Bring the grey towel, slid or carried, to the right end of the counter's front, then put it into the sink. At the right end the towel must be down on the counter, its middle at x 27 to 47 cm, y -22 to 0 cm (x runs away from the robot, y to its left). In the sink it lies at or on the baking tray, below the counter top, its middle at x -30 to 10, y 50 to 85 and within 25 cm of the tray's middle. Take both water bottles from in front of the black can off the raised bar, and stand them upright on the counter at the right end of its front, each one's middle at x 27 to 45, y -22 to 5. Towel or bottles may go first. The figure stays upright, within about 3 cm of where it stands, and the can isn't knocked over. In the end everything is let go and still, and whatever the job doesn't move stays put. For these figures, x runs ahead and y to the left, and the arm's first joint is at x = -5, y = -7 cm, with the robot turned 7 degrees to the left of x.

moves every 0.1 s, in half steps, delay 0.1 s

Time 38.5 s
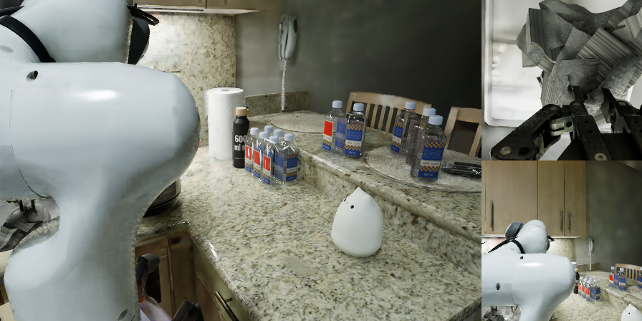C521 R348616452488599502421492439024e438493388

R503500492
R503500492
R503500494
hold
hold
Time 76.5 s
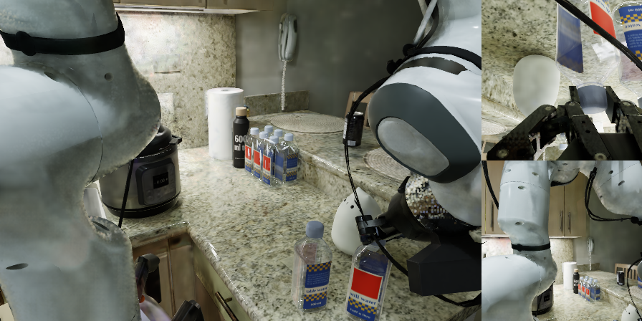C521 R557581367491574566401500487031e487442318

R496516498
R498512498
R498510498498500500536
R498510498498500500536
R498510500500500500536
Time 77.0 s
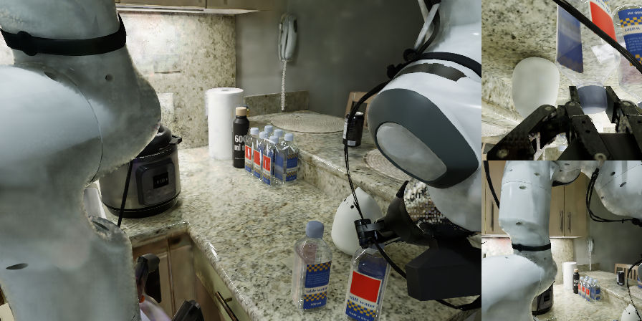C521 R557582367491574566401500487036e488442318

R498510500500500500526
R498492484498500502516
R499476468498500502507
R501444448498500502505
R503412432498500502505
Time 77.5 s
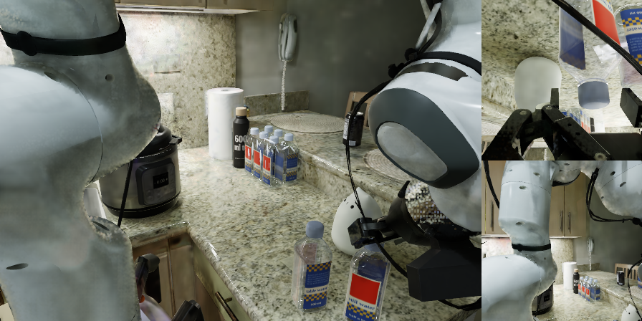C521 R558581366492574567401501488067e487442318

R499386430498500504517
R495372433498500504512
R487388446495500506516
R482410456493500505505
R477446469493500507505
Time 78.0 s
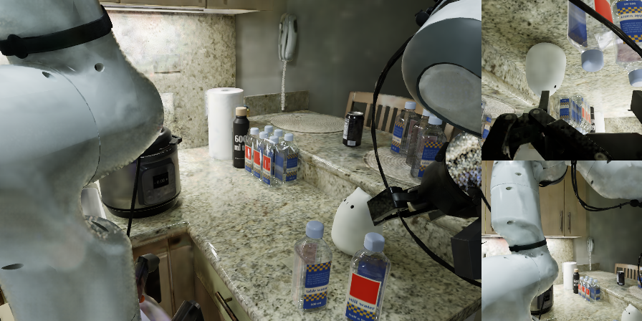C521 R561564357494573568401503487087e475439319

R476472477495500508500
R478490480495500510500
R478498480495500510500
R478500480495500510500
R478500480497500510500
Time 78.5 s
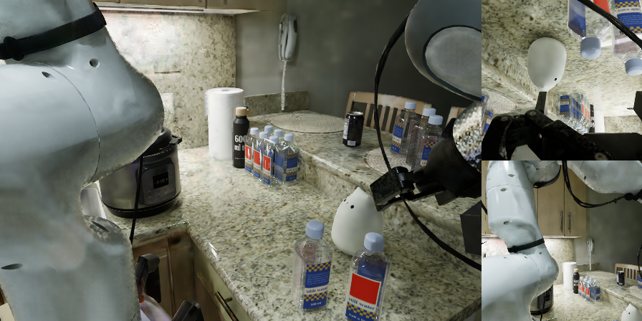C521 R561558356494574567401504487089e470438320

R482498484497500508500
R489498489
R492498495
R496498500
hold
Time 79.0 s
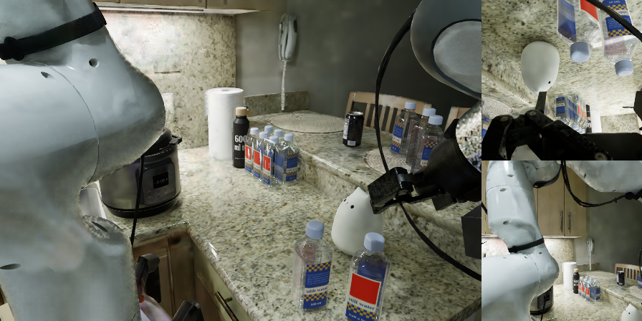C521 R559558354491574566401499487089e469438320

hold
hold
hold
hold
hold
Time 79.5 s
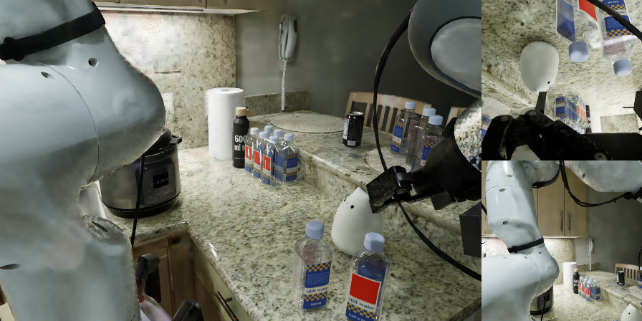C521 R558558353491574566401499487089e469438321

hold
hold
hold
hold
hold
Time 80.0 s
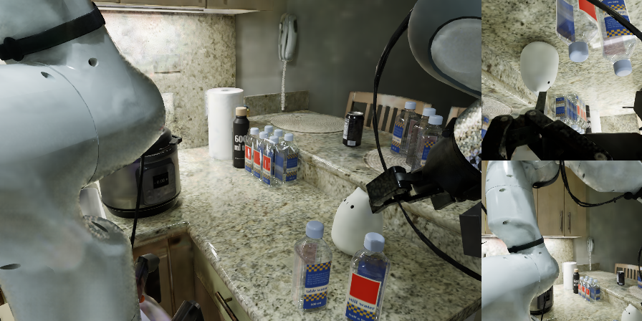C521 R558558353491574566401499487089e469438321

hold
hold
hold
hold
hold
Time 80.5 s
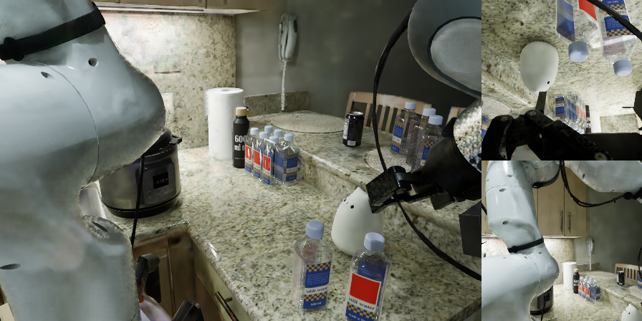C521 R558558354491574566401499487089e469438321

done
